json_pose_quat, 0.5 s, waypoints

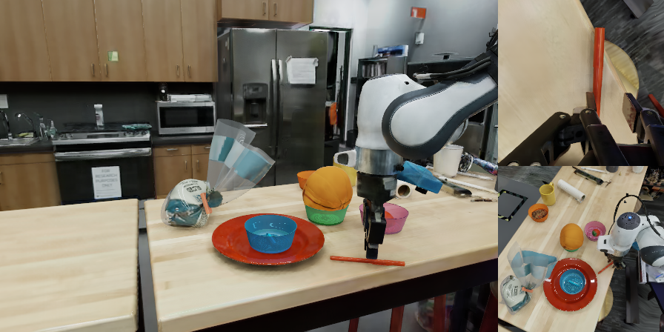R 303 76 37, -3 2 -100, -66 75 3, 33. Camera -63 645 373, 79 -57 -24, -59 -81 -1
{"arm": {"position": [0.303, 0.076, 0.037], "rotation": [0.009, 0.354, -0.935, -0.012], "gripper": 0.033}}

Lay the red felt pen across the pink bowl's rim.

{"arm": {"position": [0.312, 0.072, 0.038], "rotation": [-0.001, 0.363, -0.932, 0.003], "gripper": 0.034}}
